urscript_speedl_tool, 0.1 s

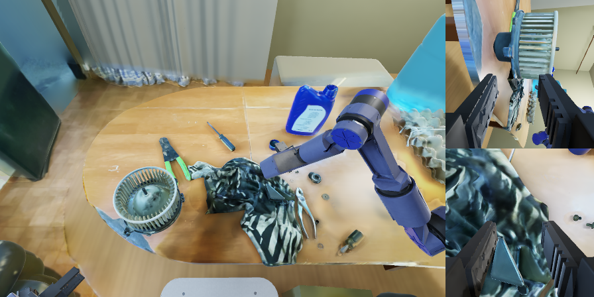R 164 508 346, -15 91 40, 93 0 37, 29. L -296 503 67, 47 22 85, 11 -97 19, 26. Base. Head 0 52. Camera 612, 1 78 63, 100 -1 0

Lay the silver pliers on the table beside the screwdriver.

speedl(in_tool([-0.264, 0.113, -0.124, -0.14, -0.01, 0.32]), a=5) # right
rq_move(182) # right
speedl(in_tool([0.000, 0.000, 0.000, 0.00, 0.00, 0.00]), a=5) # left
rq_move(180) # left
set_base([0.000, 0.000, 0.00])
set_head([0.00, 0.00])
